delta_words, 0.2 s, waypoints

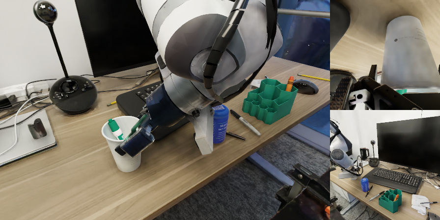R -98 291 342, -70 70 14, -21 -1 -98, 89. Camera 368, -2 54 84, 100 4 0

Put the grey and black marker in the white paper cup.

R right 33 up 28 near 6 tipaway 1 tipleft 1
